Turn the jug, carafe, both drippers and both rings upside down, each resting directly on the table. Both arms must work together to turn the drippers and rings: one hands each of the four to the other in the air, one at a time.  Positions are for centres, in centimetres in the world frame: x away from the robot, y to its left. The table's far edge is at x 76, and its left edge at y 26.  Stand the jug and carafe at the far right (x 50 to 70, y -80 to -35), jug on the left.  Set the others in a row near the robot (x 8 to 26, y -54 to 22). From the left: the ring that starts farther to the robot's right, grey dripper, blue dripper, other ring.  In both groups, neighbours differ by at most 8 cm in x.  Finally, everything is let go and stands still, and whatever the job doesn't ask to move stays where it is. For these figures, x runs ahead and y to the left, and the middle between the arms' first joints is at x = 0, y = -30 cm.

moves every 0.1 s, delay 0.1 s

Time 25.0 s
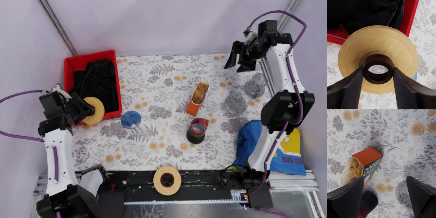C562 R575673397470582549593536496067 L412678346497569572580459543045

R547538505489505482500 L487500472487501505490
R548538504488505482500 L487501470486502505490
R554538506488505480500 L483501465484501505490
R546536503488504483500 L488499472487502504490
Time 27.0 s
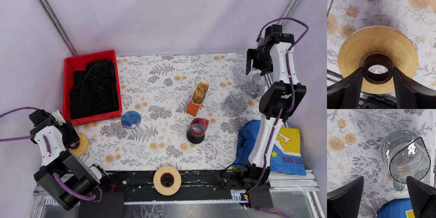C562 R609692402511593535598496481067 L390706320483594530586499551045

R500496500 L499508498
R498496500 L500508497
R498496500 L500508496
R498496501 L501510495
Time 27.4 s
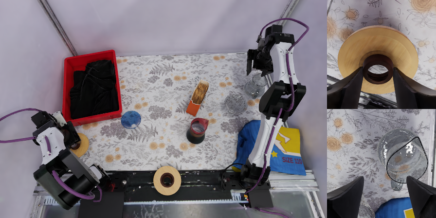C562 R610692402512593534598495481067 L390708321482593531586499551045

R498497501 L502511495
R498497500 L502509495
R498497501 L501506496
R498497501 L501503496
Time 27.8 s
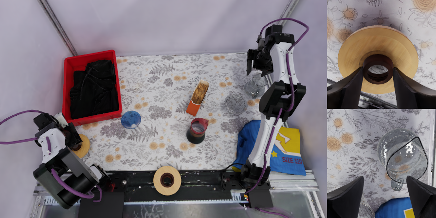C562 R610692402512593534598495481067 L390711320482593531586499551045

R498497500 L501502496
R499497500 L502502495
R499497500 L502502495
R499497500 L502502495
R499497500 L502502496
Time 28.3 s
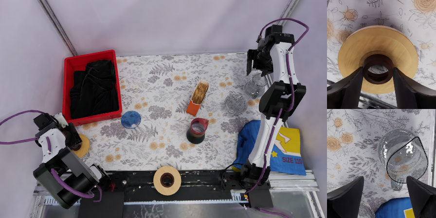C562 R610693402512593534598495481067 L390711320482593531586500551045

R500497501 L502502496
R500498502 L503501497
L502501497
L502500498
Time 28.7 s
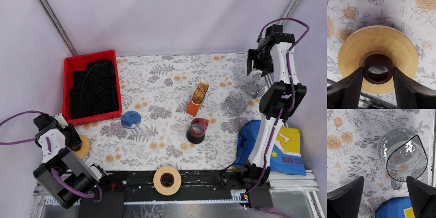C562 R610692401512593535598495481067 L390712320482594530586500551045

L501500499
hold
hold
hold
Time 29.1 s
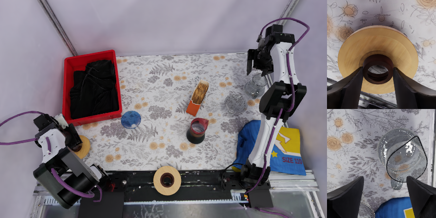C562 R610692402512593535598495481067 L390712319483594530586499551045

R501506501500503500469 L499505501
R503512501500506501469 L499511500
R504521501500508501478 L499515501
R504527499500508501500 L497514503
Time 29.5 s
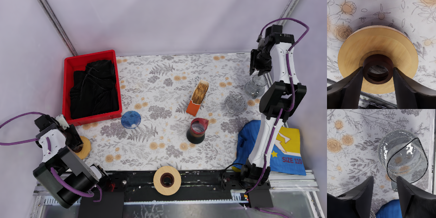C562 R610693402512593535598495479037 L391714318484595528586499551045

R504525500500508500500 L495510505502500502490
R505514502502506499500 L493505507503500503490
R506508504503505499500 L494503507503500503490
R506508502502504498500 L494502506502500502490
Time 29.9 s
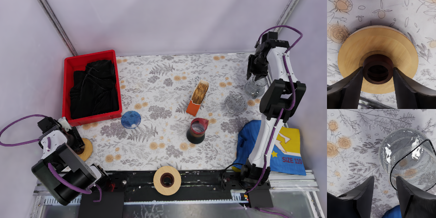C562 R609701402512594533597497475036 L391717318484595528586499551045

R506509500501503498500 L496502505
R506510499500503499500 L497502504
R506510499500503499500 L498503503
R506507498500503499500 L498503503
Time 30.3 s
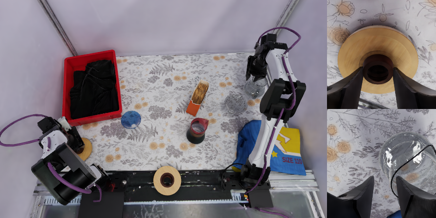C562 R610704403512593535597497474036 L390718318483594528586500551045

R505509497 L498503503
R505509497 L498503503
R504507497 L498503503
R504504497 L499503502
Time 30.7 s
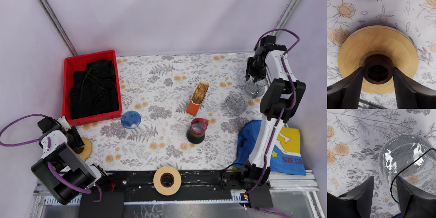C562 R610706403512593535596497474036 L390718318483594529586500551045

R504502497 L499503502
R504501496 L499503502
R504501496 L499503502
R504501496 L499503502
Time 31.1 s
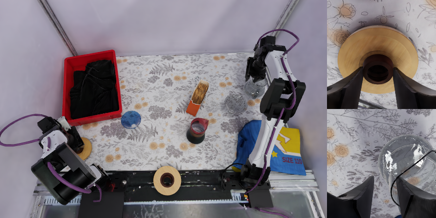C562 R610707403512593535596497474036 L390718319483594529586500551045

R504501496 L500503502
R504500497 L500503501
R502500498 L500503501
L500503501
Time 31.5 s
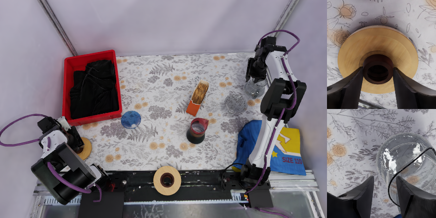C562 R611707402513593534596497472036 L390718319483594529586500551045

L500503501
L500503501
L500503501
L500503501
R499500500500499500464 L500503501501500500526
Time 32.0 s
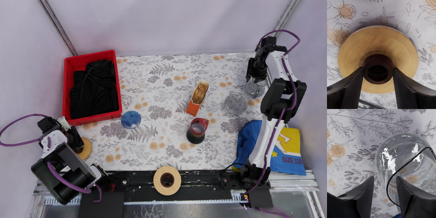C562 R611707402514593534596496471036 L390718319483594529586500551045

R499500500500499500464 L500502501501500500526
R499500500500499500478 L500502501501500500525
R499500500500499500495
R499500500500499500495 L502497500
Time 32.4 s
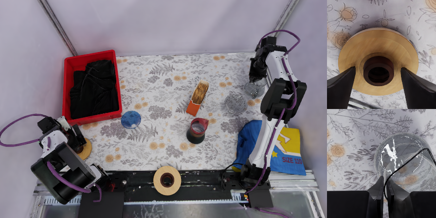C562 R611707402514593534596496471006 L389718319482594530586500551070

R500500500500499500494 L502492500
R500497501 L509480505501502496500
R500493501 L515468510503504493500
R495487505502500501494 L525460518505506489500
R491481509504501502494 L530456526508507487500
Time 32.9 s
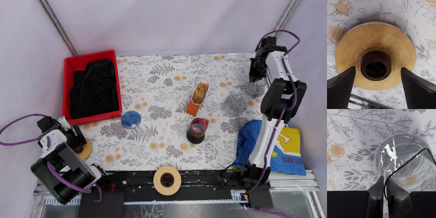C562 R611707402514593534596496471006 L391716319486595528586498551070

R489477512506502503494 L534461526509507486500
R481474520510503505494 L540465523508507483500
R471473526513503507494 L542464521507506481500
R465472529515503508494 L542463521507506481500
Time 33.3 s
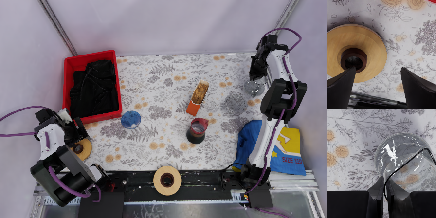C562 R610704403514592536595498469006 L399708325500594534589484544070

R459467535519503510494 L543461521507506480500
R458463538522504511494 L545462519506506479500
R460463537522504511494 L545463517505506479500
R459466534521504513494 L546460518506506479500
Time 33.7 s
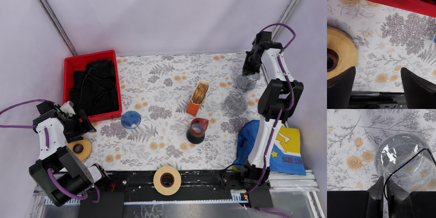C562 R600700410508589546594509466006 L409700331517591539587468537070

R458468533520503514494 L546458518506505479500
R457470532519503514494 L545457519506505479500
R456467531519502515494 L543456521506504478500
R454463530520501515494 L542455523506504478500
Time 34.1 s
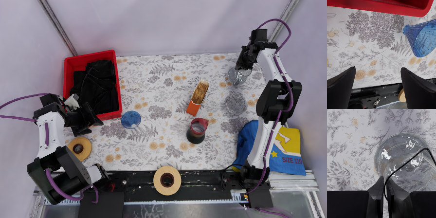C562 R592695416503583556591521464006 L418694335531586541584455531070

R453460529520500516494 L542454524506504477500
R464464524517500513494 L533461518505503482500
R464462523517499513494 L532461519506502482500
R463462521517499514494 L532459522506502482500
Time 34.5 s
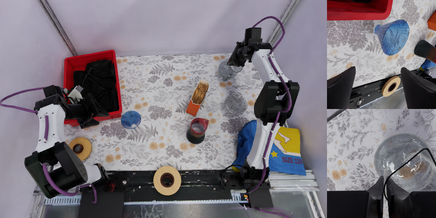C562 R581690421495576564587535465006 L427686342547578543576440526070

R457460521517499516494 L536454527507504480500
R462462519516498513494 L530458524507503484500
R458458519517497514494 L529458526508504483500
R457457517517497515494 L530457527508504483500
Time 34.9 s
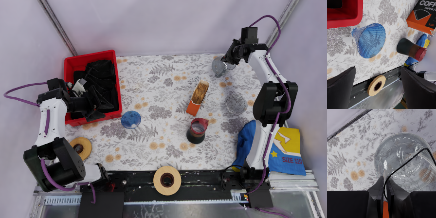C562 R573686424489570570583546467006 L434680348558569543567430523070

R454454516518497517494 L533452532509505481500
R460457515516497515494 L528457526508504484500
R457455514517496515494 L529456525509505483500
R455453513517496516494 L530454526509506482500
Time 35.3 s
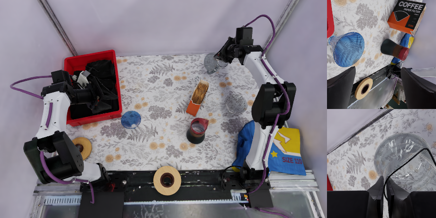C562 R562680426481563576576558471006 L441673356568559544557420519070

R451452511518495518494 L534450531509508481500
R458455510516495515494 L528456524508507484500
R455453508516495516494 L527456521508507484500
R454451506517495517494 L528456519508508484500
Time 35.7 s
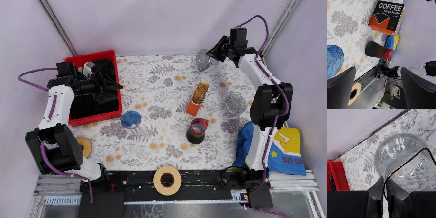C562 R552676427473555579570568476006 L447667364576548544547413514070

R449450503517495519494 L532452522509510483500
R457454503516494516494 L527458517508509486500
R455451502516494517494 L521462511507508488500
R454450500517494518494 L516465507507507490500
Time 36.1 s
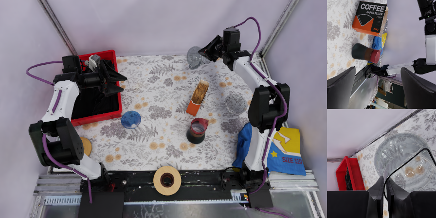C562 R541672426466547581562576481006 L454662370583537541537407509070

R450449497517494520494 L517466506507507491500
R457452497516494517494 L515469504507507493500
R455450495516494518494 L513472500506506495500
R456449493516494519494 L510474499505505496500
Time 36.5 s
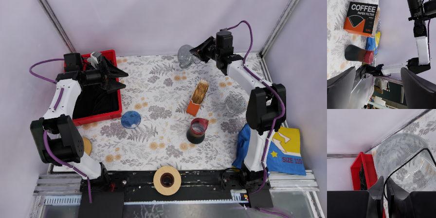C562 R530669424459539583553584487006 L456659373586532540532405507070

R452448489516494521494 L509476498505504497500
R460451492515494517494 L508477497505504497500
R459450489515494518494 L508478497505504497500
R459450486515495520494 L507480497505504497500
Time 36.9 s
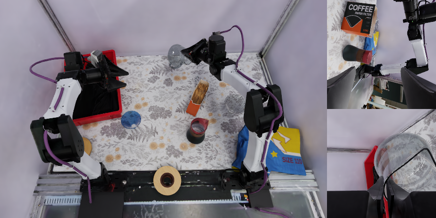C562 R519666421452530582542590491006 L457657373587530539531405506070

R456451482515495522494 L505486497503503498500
R463453485514495518494 L503491497
R463451483514495519494 L501495498
R466449481514496521494 L500498498
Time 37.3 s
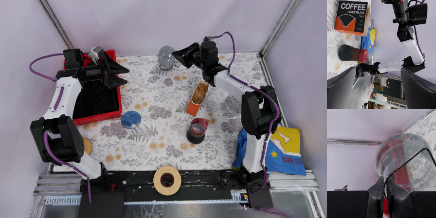C562 R509664416446523581532595495006 L458654373589527538529404502070

R464451477513496523494
R459452470513495525494
R458450467513494526494
R463449467513495526495
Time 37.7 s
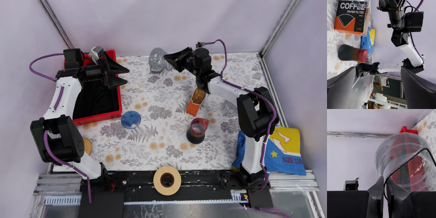C562 R497662409440513579518598497006 L458653373589527537528404502070

R476449478512497522494
R483448480512498521494
R487450481512499521495
R488455479511499520495
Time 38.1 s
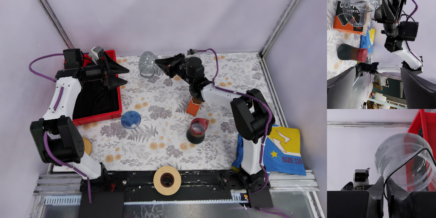C562 R489660401436504577505600499006 L458653373589527537528404502070

R486457478510498518495
R487458480510498517494
R491457484510498516495
R495458486510499515495
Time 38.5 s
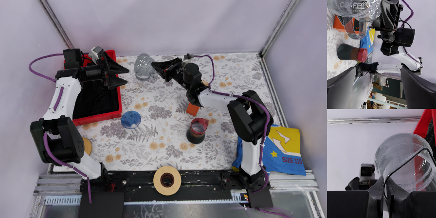C562 R485659396435499576496600499006 L458653373589527537528404502070

R496460487510499514495
R495462486509499514495
R494462485509498513495
R494462486509498513495
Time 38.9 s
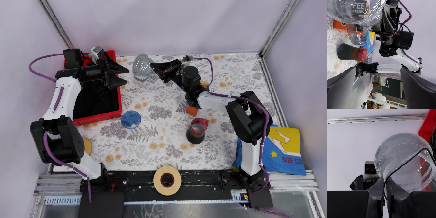C562 R484658394435495576492600499006 L458653373589527537528404502070

R496462489509499512495
R498463491509499511495
R499464493509500510495
R499465493509499509495
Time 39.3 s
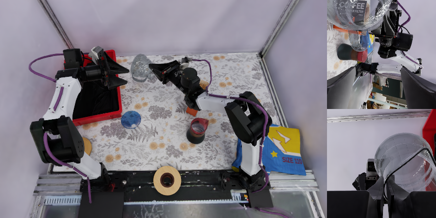C562 R483657393435493576489599499006 L458653373589527537528404502070

R499466493509499509495
R499466493509499509495
R499468493509499508495
R500472494508499507495
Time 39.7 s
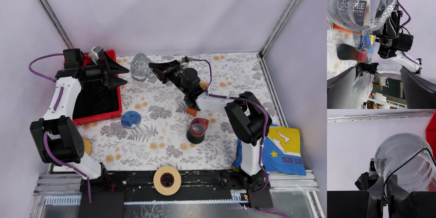C562 R482655392435490575486599501006 L458653373589527537528404502070

R501477496506500505495
R501485499504500504495
R500493501
R499498502
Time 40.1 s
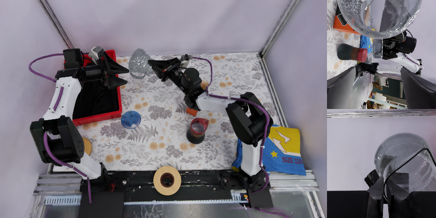C562 R482648391435483574481598507006 L458653373589527537528404502070

R499502502
R499503503
R499503502
R499503502
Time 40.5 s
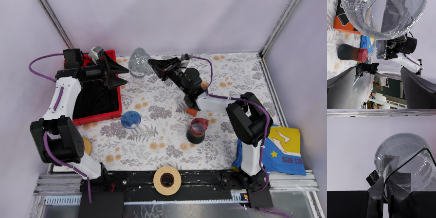C562 R483647391436481574480598508006 L458653373589527537528404502070

R499505502
R499505502
R499506502
R499506502
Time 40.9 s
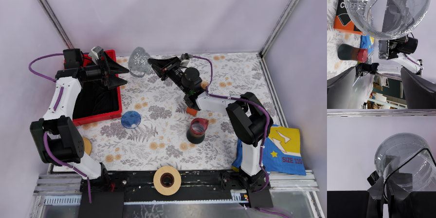C562 R483646391436480574479598508006 L458653373589527537528404502070

R499506502
R499507502
R499507502 L511503502501499499491
R499506502 L520505503501498498491
R499506502 L520506503501498497493
R499506501 L520507503499498497500
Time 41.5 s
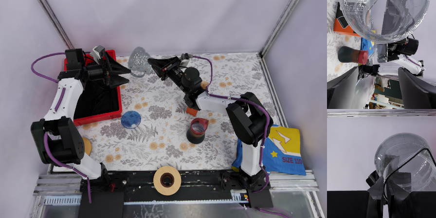C562 R482646391436480574480598508006 L461653373589526538528404500061

R499505501 L516506506499497498500
R500505501 L515507506498497498500
R500504501 L514509505498497498500
R500503500 L513509503497498498500
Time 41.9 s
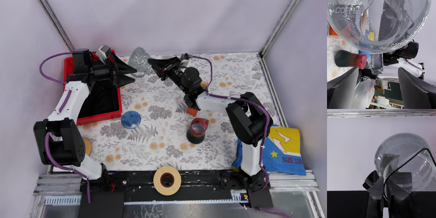C562 R482647391436481574480598508006 L467654375589524539527404498061

R500502500 L510509503497498499500
L508509503497498499500
L508511502496498499500
L508512502496498499500
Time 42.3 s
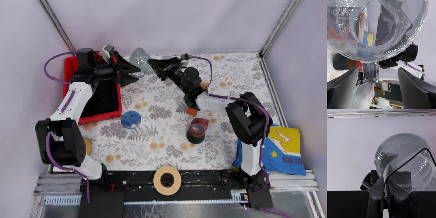C562 R482648391436482574480598507006 L470653375589523540527404497061

L508513502495498499500
L505513501495498499500
L503513501495499499500
L501513500495499499500
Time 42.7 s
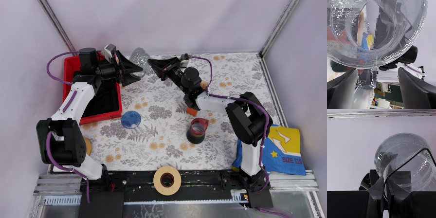C562 R482648391436482574480598507006 L472653376589523540527404497061

L501514500495499499500
L501514500495499499500
L501514500495499500500
L501512500496499500500
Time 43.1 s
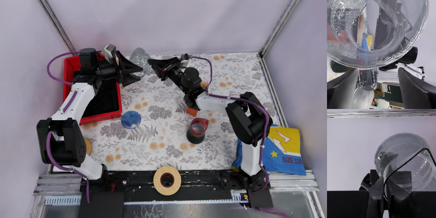C562 R482648391436482574480598507006 L472654376589523540526404498061

L501508501
L500507501
L500504501
L500502501
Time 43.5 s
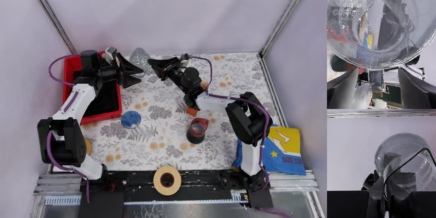C562 R482648391436482574480598507006 L472656376588524540526404500061

hold
L500501500500500500460
L500500500500500500460
L500500500500500500460
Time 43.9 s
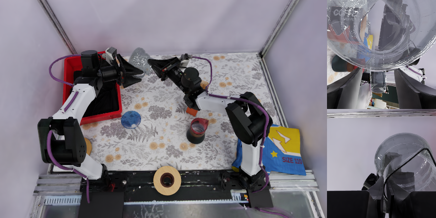C562 R482648391436482574480598507006 L472657376588524541526404501036

L500500500500500500478
L500500500500500500483
L500500500500500500486
L500500500500500500486
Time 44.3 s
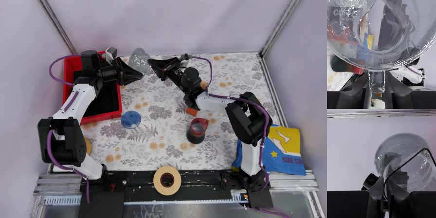C562 R482648391436482574481598507006 L472656376588524541526403501015

L500500500500500500486
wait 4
R500500500500500500531
R501500500500500500531
R501501500500500500526
R500506501498500498500 L500496499
R504508499497500497500 L500495499
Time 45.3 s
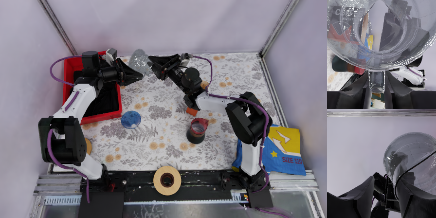C562 R483646391436479574478597510036 L472658376588525541526404503015

R508508497497500497500 L500495499
R522505493497501497500 L500495499
R534497489498502497500 L500495499
R545487492497504495500 L500495499
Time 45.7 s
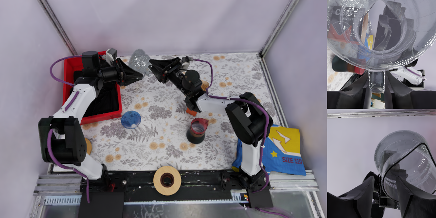C562 R485651390436483575481598506036 L472658376588525541526404503015

R551482498496507494500 L500495499
R540488501495506493500 L500495499
R537505503490506489500 L500495499
R536522505486507486500 L500495499
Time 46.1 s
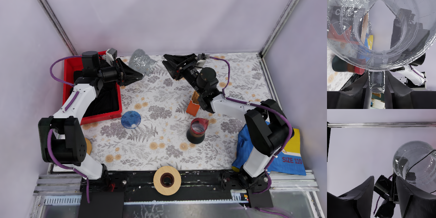C562 R500642389442483580482598508036 L472658376588525541526404503015

R534530506485507484500 L500495499
R540530504484509484500 L500495499
R541528501485509484500 L500496499
R539529498485509484500 L501496499
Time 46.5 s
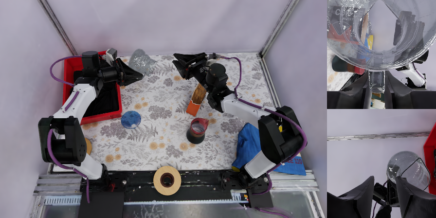C562 R511645391448497585491600498036 L472658376588525541526404503015

R542531496484509484500 L505499501502501501490
R544534494483510484500 L510502504503501503490
R544536492483509484500 L512504506504501505490
R545537489482510484500 L521512513506500509490
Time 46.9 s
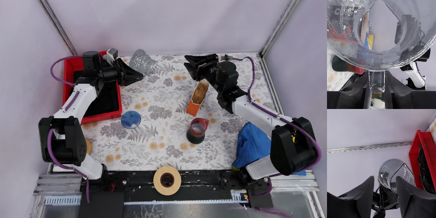C562 R521647390455508589499599490036 L473658376588525540527404502015

R545537485482510485500 L526520521508499513490
R544538483482509485500 L529529526508497515490
R545540479481509485500 L530537528507496517490
R545541478481509485500 L527539529507495518490
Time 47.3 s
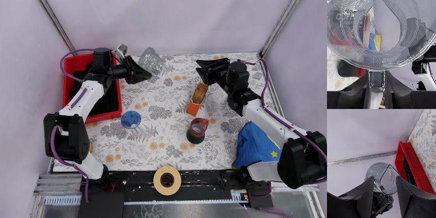C562 R535653387467524591507597477036 L483660378588529538535407492015

R544542475480509485500 L526537530509495519490
R543543472480508486500 L525535529510495520490
R543543470480508486500 L524535528511495520490
R543545468479508486500 L523536527511495520490
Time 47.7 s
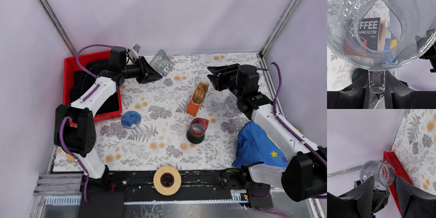C562 R548659381478538590513592464036 L492668383583539541549414484015

R531538474483505489500 L513529523508495516490
R530538473482505489500 L511529522508495516490
R531540471482505489500 L511528523509495517490
R537542467480506488500 L516530525511496518490
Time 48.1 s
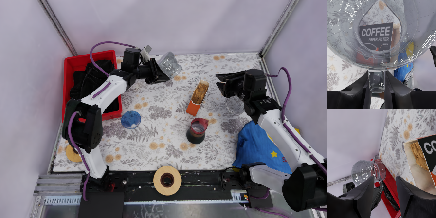C562 R557665375487549586517587453036 L499675386577547544560423478015

R530535471483505490500 L512526522508496515490
R529535470483505490500 L512528519508497515490
R530538467481505489500 L509528520508496517490
R536542463479506488500 L512529523510496518490
